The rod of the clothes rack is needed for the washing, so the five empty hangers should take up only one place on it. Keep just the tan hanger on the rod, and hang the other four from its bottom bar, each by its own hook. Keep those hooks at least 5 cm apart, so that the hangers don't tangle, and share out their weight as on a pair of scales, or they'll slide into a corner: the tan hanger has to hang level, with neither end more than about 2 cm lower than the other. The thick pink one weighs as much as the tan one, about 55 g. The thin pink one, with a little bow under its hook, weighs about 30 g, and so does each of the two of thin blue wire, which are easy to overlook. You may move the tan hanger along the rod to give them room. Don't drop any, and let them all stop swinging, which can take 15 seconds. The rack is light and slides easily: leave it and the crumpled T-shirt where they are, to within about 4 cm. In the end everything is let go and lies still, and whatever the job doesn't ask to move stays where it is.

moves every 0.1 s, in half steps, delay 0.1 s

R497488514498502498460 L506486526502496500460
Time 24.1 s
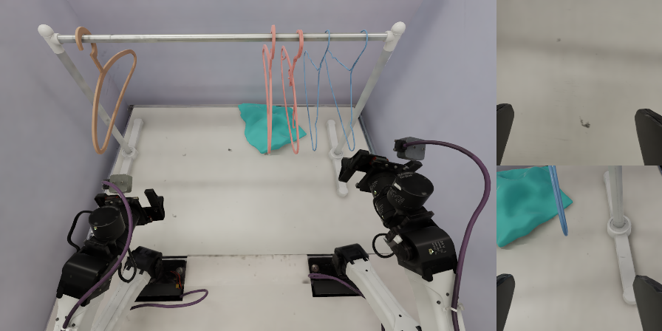C558 R576627335507522597598514490086 L427659321494538592599492510085

R492476529496504494460 L512470551506494498460
R494476529496506494470 L510468551506494498470
R485454533497500492500 L511452565510490497500
R482436531499496490500 L514436573516490495500
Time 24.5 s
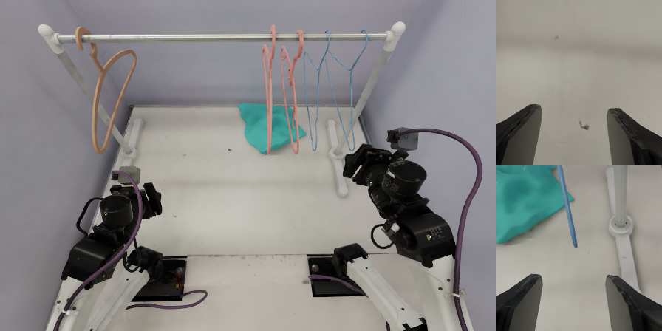C558 R574627339507527596599511490045 L429661326494544589599495510045

R484426527501494492500 L513432569518490495500
R488418521505490490500 L518432577516490495500
R493422511505486488500 L518430579514490497500
R494418500507482487500 L518424577514490497500
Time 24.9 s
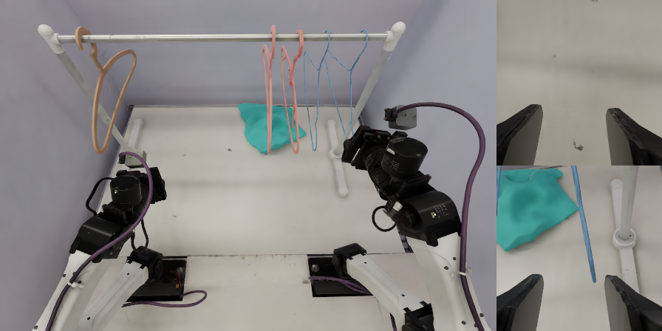C558 R571618345505528596599508493044 L431657335490546588599496513044

R500396498511480487500 L521410583516492499500
R504386498513480485500 L521398585516492499500
R508390499515484487500 L516370573522496500500
R510404499515488489500 L509348560526498500500
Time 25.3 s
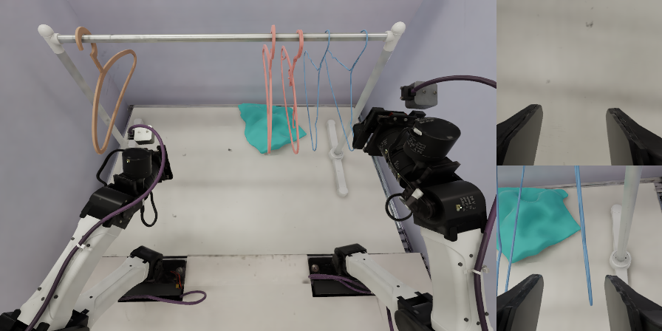C558 R572601346500522598600504499044 L435649348487547587599499515044

R504446496507490491500 L499354534526500502500
R499472492503492492500 L489368517522502504500
R495488490502492494500 L484394505517502507500
R497492490502494496500 L478406500513506507500
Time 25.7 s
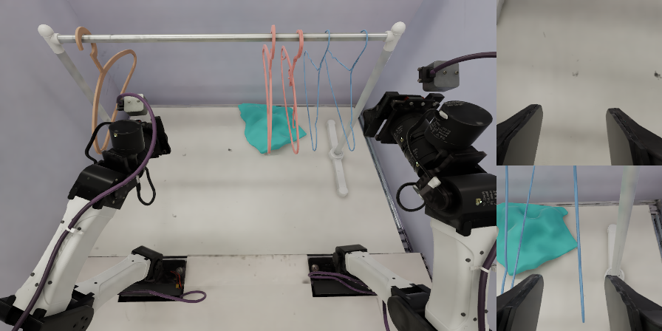C558 R573593347498518598600501502044 L436628356488536593599496515044

R499488492504496496500 L478408498513508507500
R501486492506498498500 L478408496513512507500
R501486492506498498500 L477406494515514507500
R502488494 L473408494517516507500
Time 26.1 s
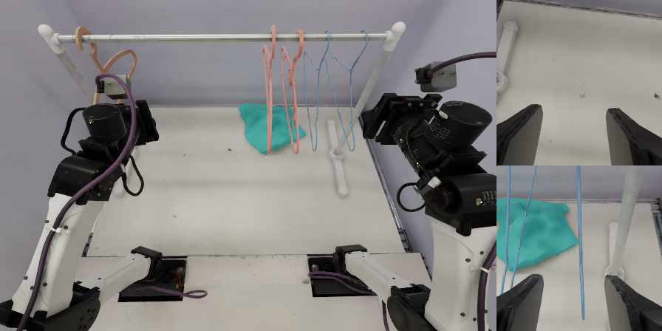C558 R573594346496519598600500504044 L432614357487529595599497514044

R502490498 L471408494519518507500
R500492500 L464414499521518508500
R500496500 L458420501523520508500
L452424504525520508500
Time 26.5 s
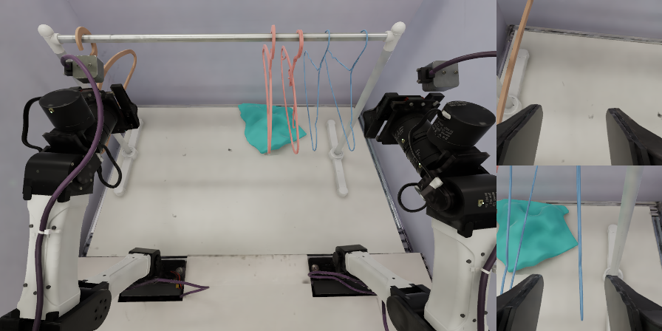C558 R573593346496518598600499504044 L423602357489521597599497512044

L474438504523518508500
L475450510523518508500
L473466514523518508500
L455474516523512508500
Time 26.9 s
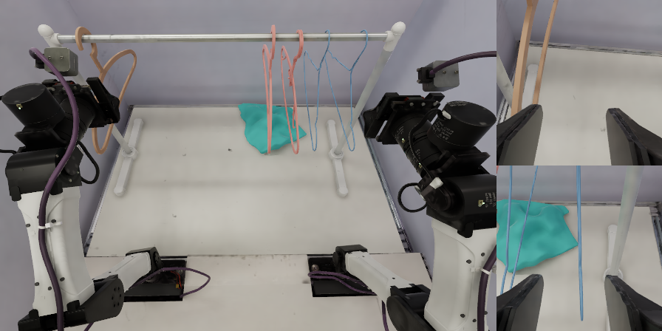C558 R573593346496518598600499504044 L414598358491516598600497510044

L455486518519510509500
L477492518517514509500
L489492515515514509500
L493494511513510507500
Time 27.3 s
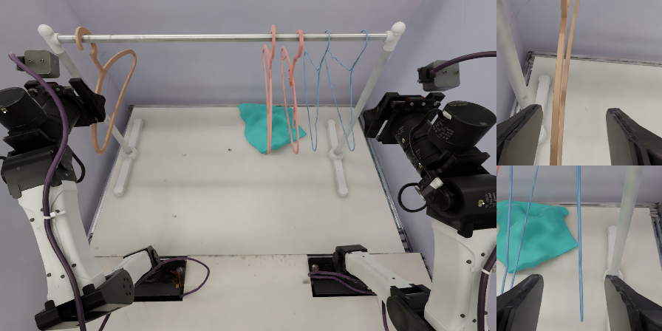C558 R573592346496518598600499504044 L405600361491512599599497510044

L492490507513508507500
L494488506511506507500
L494492504511504507500
L494492504508504505500
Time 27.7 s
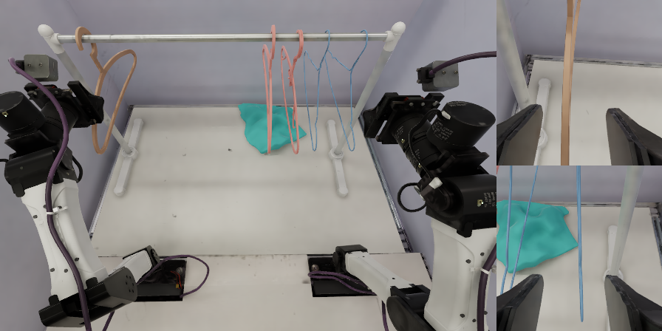C558 R573593346496518598600499504044 L403601362492510599600497508044

L492496505508504505500
L492492503508504505500
L496490502508504505500
L502488500508504505500
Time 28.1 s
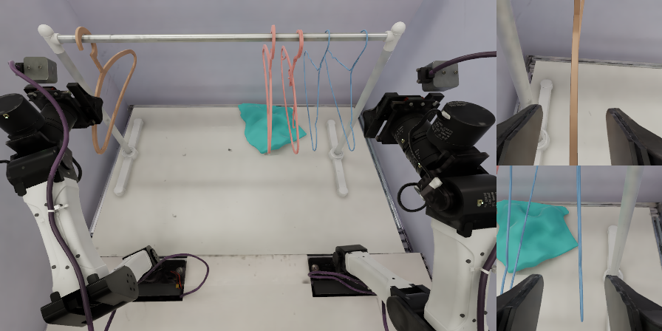C558 R573593346496518598600499504044 L401603363492510599600497508044

L504484500506504506500
L504484500506504506500
L504484498506504506500
L504484498506502506500
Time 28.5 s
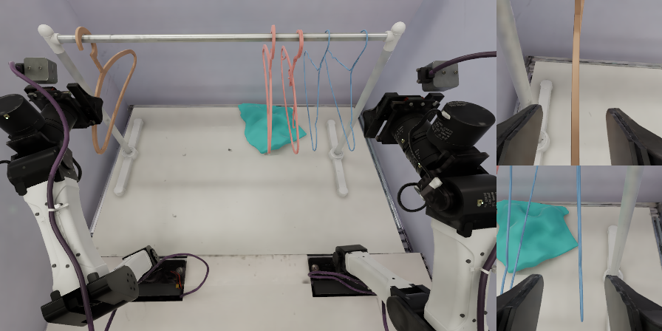C558 R573593346496518598600499504044 L401603363493510599600497507044

L504484498506502506500
L504486498506502506500
L504490496
L504494496
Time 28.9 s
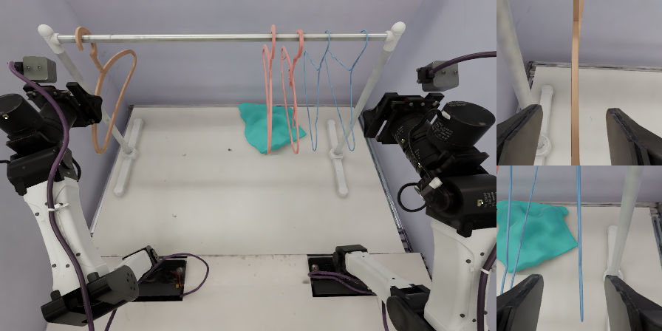C558 R573593346496518598600499504044 L401602363494507600600499506044

L502498496
L502498496
hold
hold
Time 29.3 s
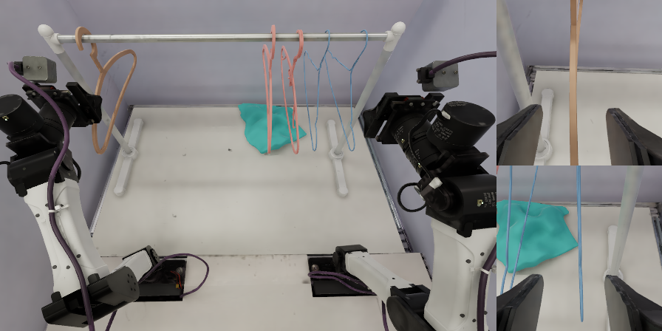C558 R573593346496518598600499504044 L402601363494506600600500506044

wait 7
L495506512500498500500
L492510523504496502500
L493522535
L491530543502498500500
L497534544
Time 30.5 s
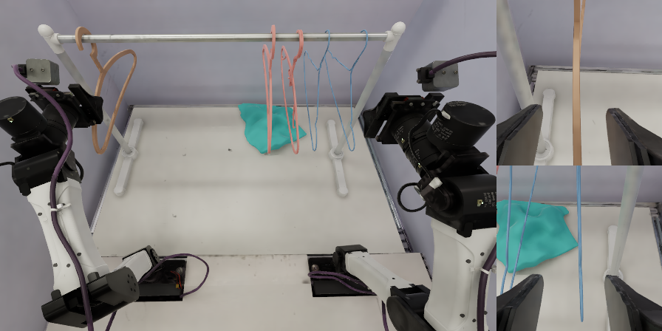C558 R573593346496518598600499504044 L401604365494506600600500506044

L498538546498500498500
L499530534498500498490
L498514524500500498490
L497502516502498500493
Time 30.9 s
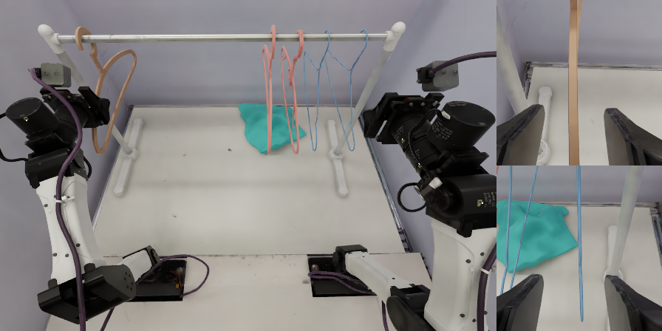C558 R573593346496518598600499504044 L401610369495508600600499505038

L499498512
L499500512
L501502510
L501504510500500498489
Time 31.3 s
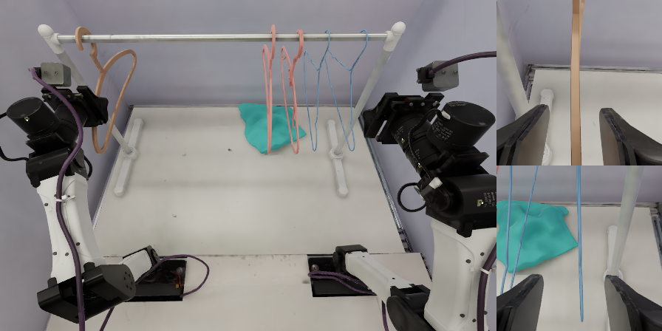C558 R573593346496518598600499504044 L401609370494506600600500506035

L499504508498500498489
L498504504498500498493
hold
L502496498
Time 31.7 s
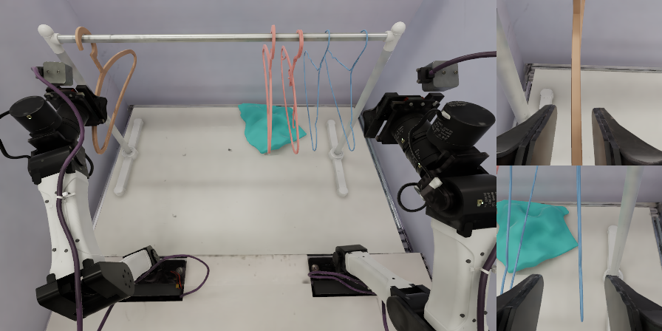C558 R573593346496518598600499504044 L400610371494507600600500506024

L502494498
L502498496500500498476
L502504496498498498476
L504492496498498498486
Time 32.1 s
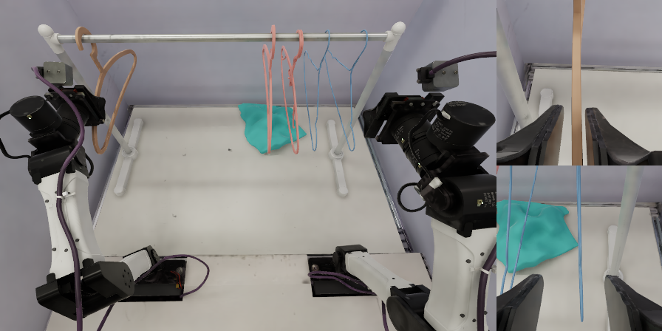C558 R573593346496518598600499504044 L400610371494507600600500506010

L504478498500496498495
L512474497500496498495
L516472497502494500495
L526478496502492500495
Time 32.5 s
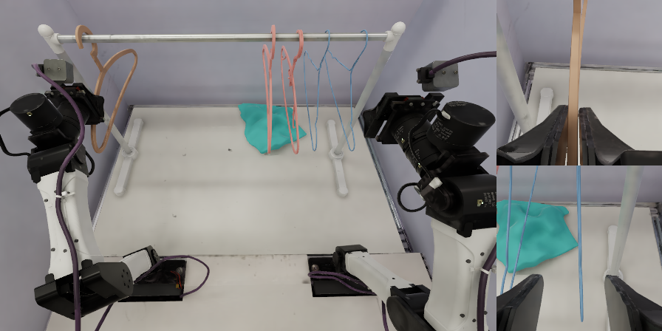C558 R573593346496518598600499504044 L401609371493508599600499507006

L532484494502490500495
L545480490502490500495
L555476488504490500495
L569476485506490500495
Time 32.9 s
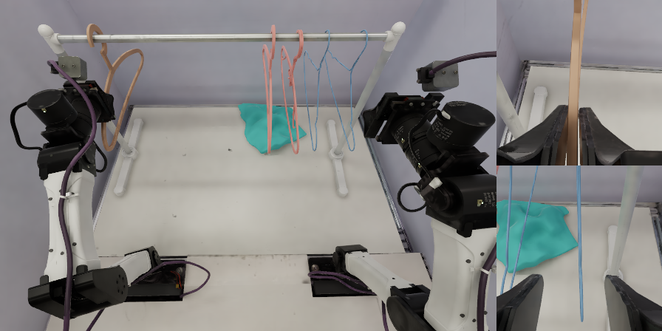C558 R573593346496518598600499504044 L408609373491510599600500509006

L575476484506490500495
L547478484506488500495
L543482485506488500495
L543484487506486498495
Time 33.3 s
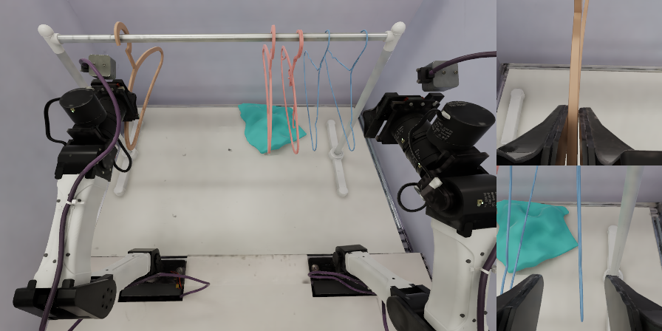C558 R573593346496518598600499504044 L423608373494509599600501506006

L537484487506488498495
L551484490506494498495
L548482492506490498495
L538482493506490498495
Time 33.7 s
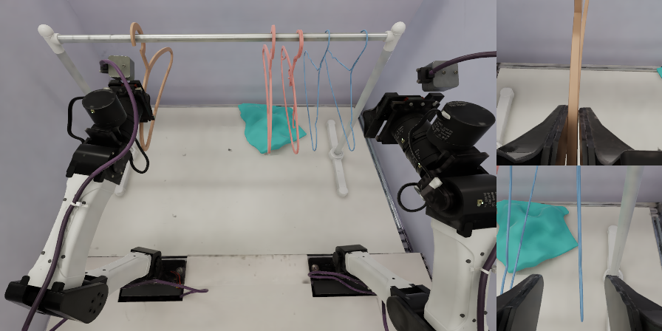C558 R573593346496518598600499504044 L433608373493509599600502507006

L554482498506494498495
L552480502506492496495
L542476503508490495495
L554472502508494495495
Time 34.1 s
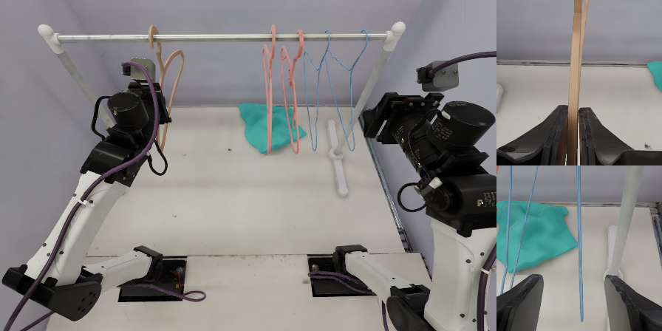C558 R573593346496518598600499504044 L444609372494510599600503506006

L554472502508492495495
L546472500508492493495
L554474502508494493495
L554474502510492493495
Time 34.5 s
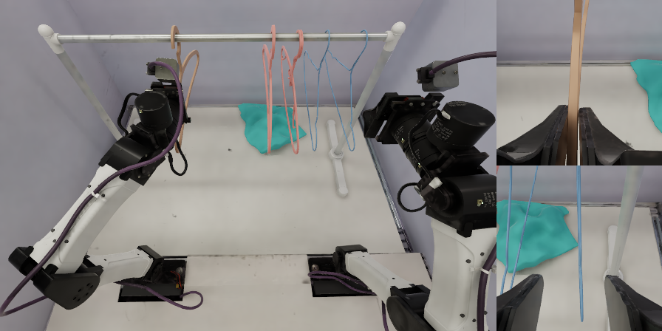C558 R573593346496518598600499504044 L456609372495510599600504505006

L546474502510494493495
L556474504508494493495
L558474503508494493495
L548474502508494493495
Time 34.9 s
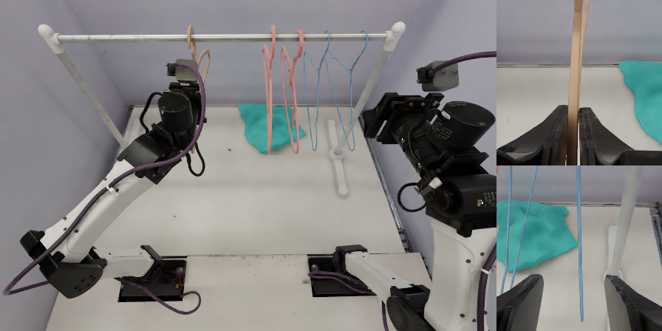C558 R573593346496518598600499504044 L466608373495509599600504505006

L556480502506496494495
L558480503506496494495
L550476502505496492495
L560480503506498494495
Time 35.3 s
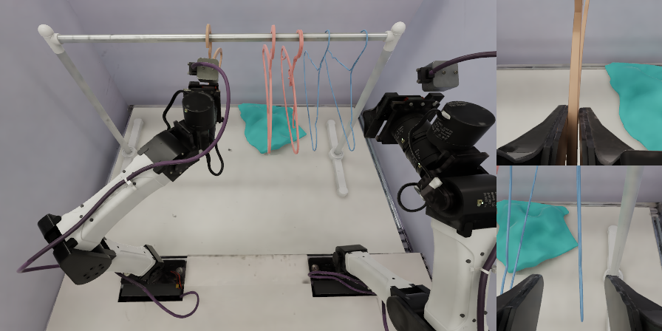C558 R573593346496518598600499504044 L477608373496508600600504504006

L554482502504496494495
L540478503506496494495
L538478501506496494495
L528482502504496494495
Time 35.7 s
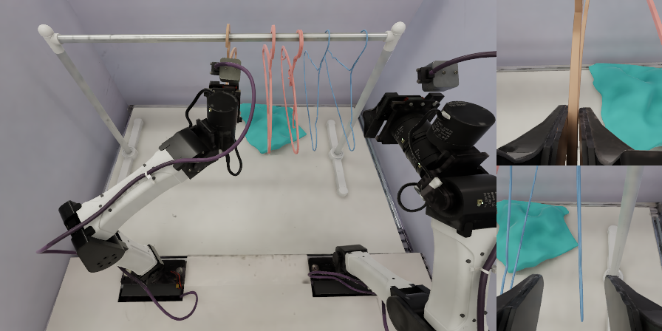C558 R573593346496518598600499504044 L487608373497508600600505502006

L524478502505496492495
L524480502505498492495
L520486500503498492495
L518482503505498492495
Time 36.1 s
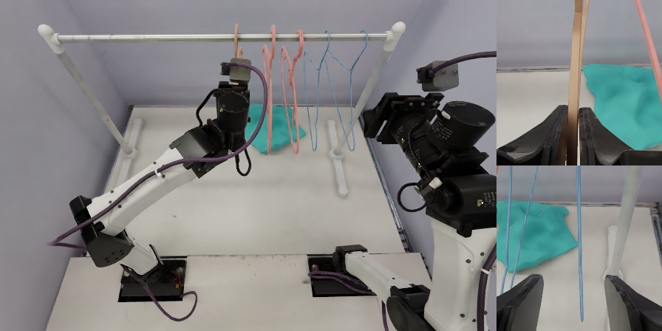C558 R573593346496518598600499504044 L492607373497508600600504502006

L512480501505498492495
L506488500504498494495
L502492500504498494495
L500496500504498496495
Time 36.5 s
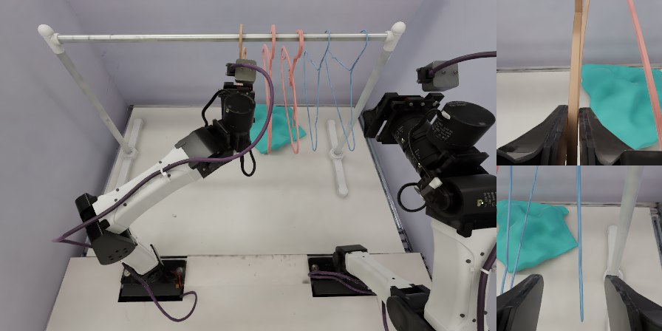C558 R573593346496518598600499504044 L495608373498507600600504502006

L502500502
hold
hold
hold
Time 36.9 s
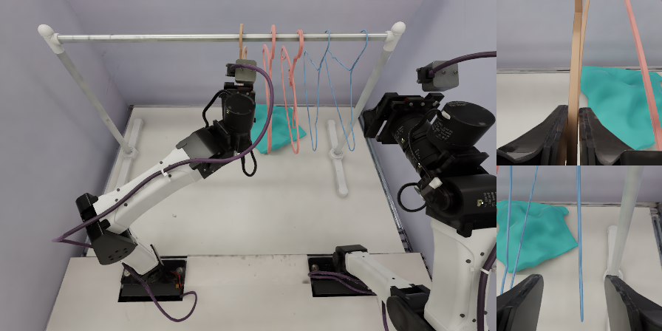C558 R573593346496518598600499504044 L495607374498506600600502502006

hold
hold
hold
hold
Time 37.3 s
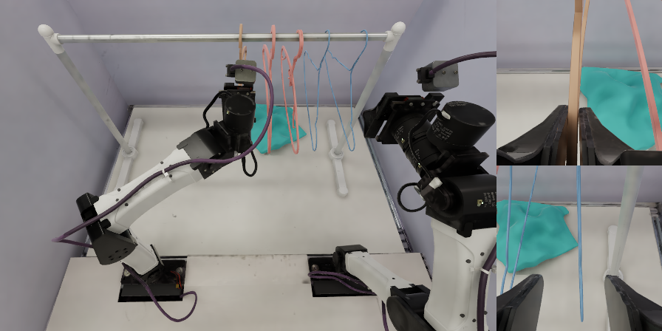C558 R573593346496518598600499504044 L495608374497506600600502503006

hold
L498500498498500500514
L498500498498500500509
L500500498498500500508
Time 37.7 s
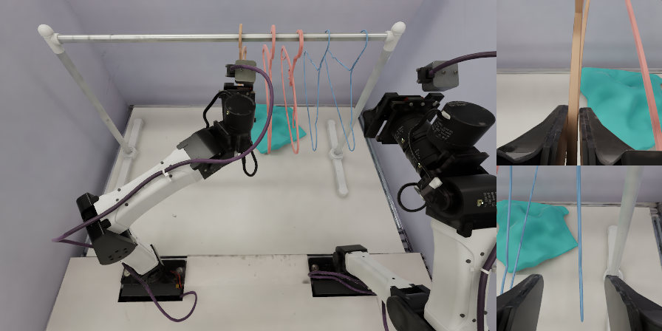C558 R573593346496518598600499504044 L495608374497506600600501503011

L498500498
L496506498496498504540
L492514497495498508540
L491492489494496506530
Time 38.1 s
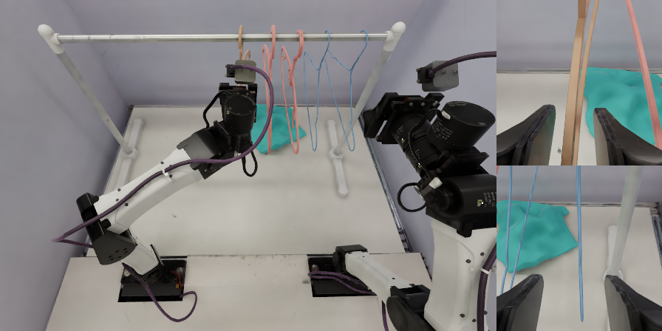C558 R573593346496518598600499504044 L495608374497506600600502503040

L492468481496496504500
L493452466
L495452456
L494468450498498504500
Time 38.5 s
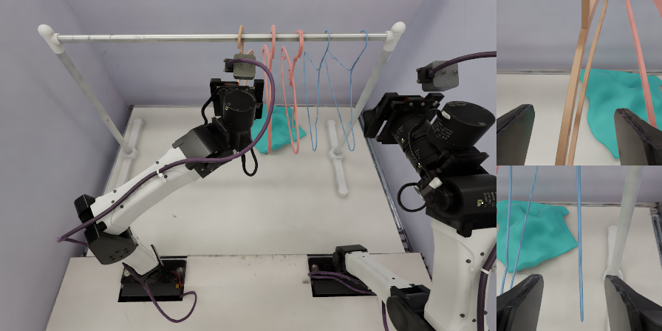C558 R573593346496518598600499504044 L495602370496506600600501504056

L494472446496496506500
L521458458502496502482
L546438470510496493482
L571462490510498493487
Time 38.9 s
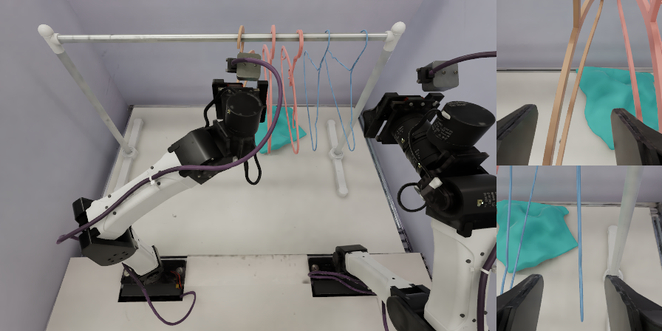C558 R573593346496518598600499504044 L497595363496504600600500504045

L585506505506500500500
L579528512502500506500
L565522513504500506500
L537500507
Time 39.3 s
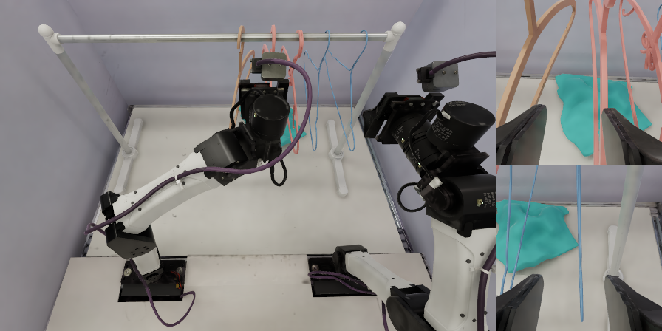C558 R573593346496518598600499504044 L511595362497502600600497503038

L519498507
L508502505502500502500
L511512507
L513522507499500508500
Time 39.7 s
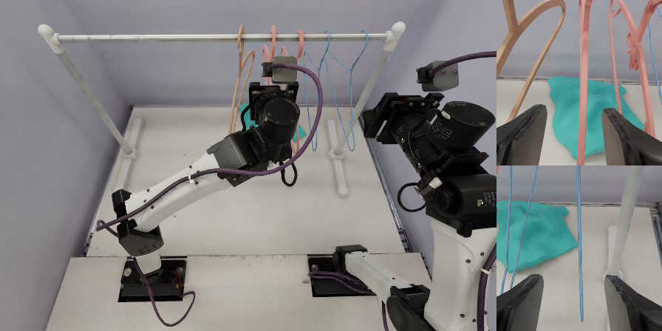C558 R573593346496518598600499504044 L514595363497500600600495503038

L515528509499500510500
L515532509497500512500
L517536511497500512500
L517534511497500512500
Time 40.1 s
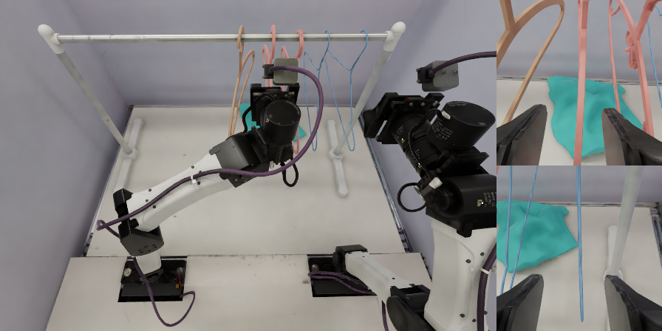C558 R573593346496518598600499504044 L515597363497500600600496503038

L515532509497500512500
L511526507499500512500
L508522505499500510500
L506518506499500510500
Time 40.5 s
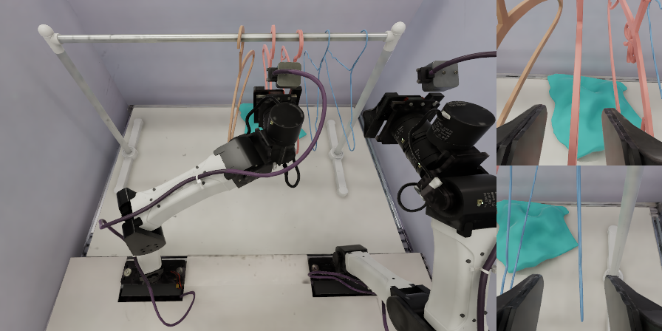C558 R573593346496518598600499504044 L516599364497500600600497503038

L504512504499500508500
L504510504499500508500
L504512504499502508500
L504510504499502508500
L504510504498502506500
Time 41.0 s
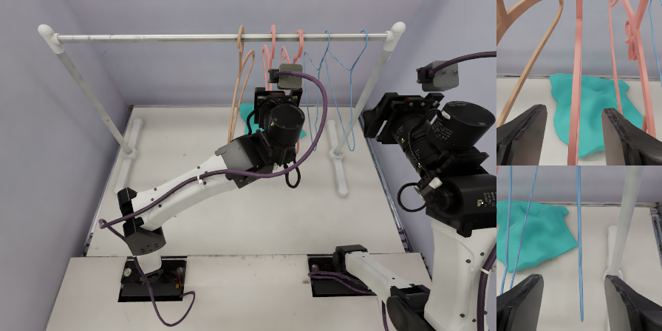C558 R573593346496518598600499504044 L517600364497500600600499503038

L504508504
L502506502
L500504502
hold
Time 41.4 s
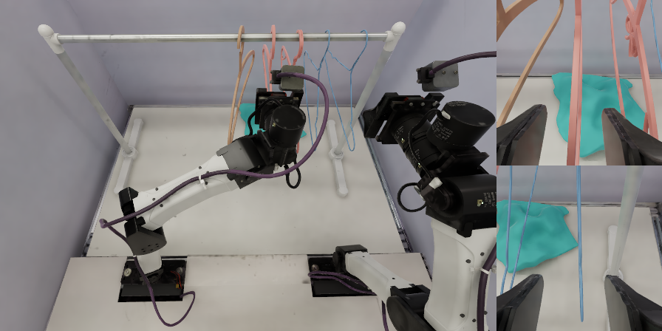C558 R573593346496518598600499504044 L517601364497501600600501503038

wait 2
L501508514502502498500
L504516528
L503524540
L498520548504502494500
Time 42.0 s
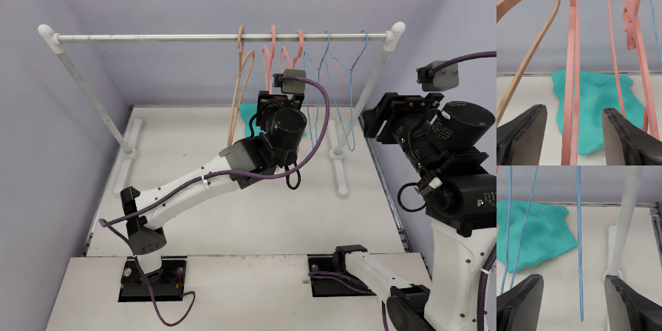C558 R573593346496518598600499504044 L518604366498501600600503502038

L494524551502500496500
L494530547
L498516530502500496490
L501506518502500496490
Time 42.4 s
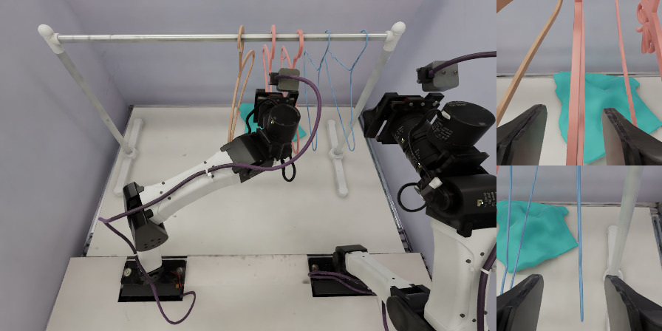C558 R573593346496518598600499505044 L516610373496502600600504504037

L503490508504502494493
L502486504504502494500
L500484502504502494500
L498486502504500494500
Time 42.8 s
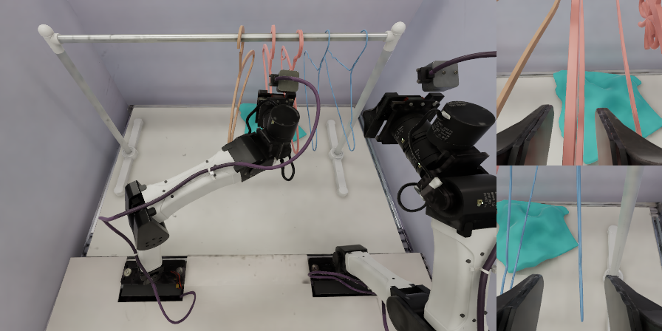C558 R573593346496518598600499505044 L517611374497502600600504503029

L498488502504500494489
L498488502504500496489
L496490502502500498492
L496494500
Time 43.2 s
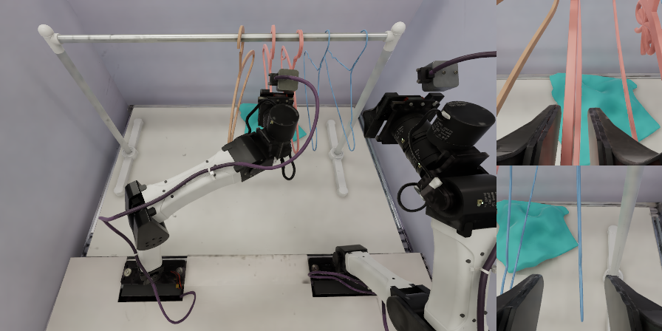C558 R573593346496518598600499505044 L517610374497501600600502503018

L496496500
L498496498
L498500498498500502482
L498504498498500504482
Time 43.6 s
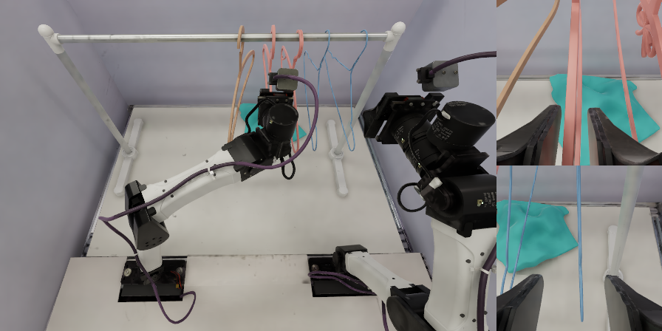C558 R573593346496518598600499504044 L517610375497501600600502503014

L496494498498500504490
L496482498498500504495
L496474496498498502495
L498468496498498500495
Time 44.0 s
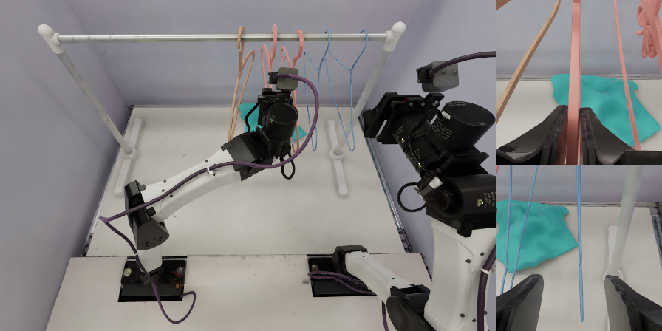C558 R573593346496518598600499504044 L516609374497501600600502503006

L499476492
L501488490
L503494484
L500490480
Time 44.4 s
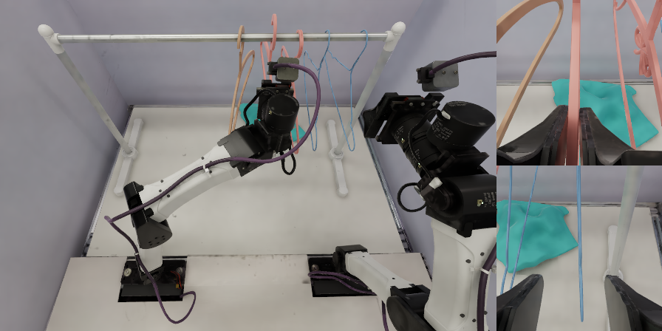C558 R573593346496518598600499504044 L516604374497501600600502503006

L502486474
L504482470
L503478466502496496495
L501474464504496494495
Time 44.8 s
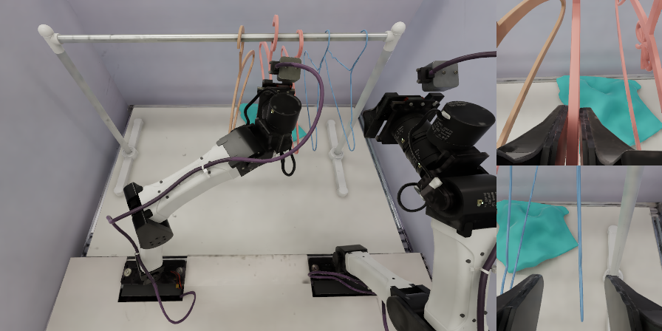C558 R573593346496518598600499504044 L516603372497503600600505503006

L499470458503494492495
L496466454505494490495
L491466457505494490495
L491472461503496492495
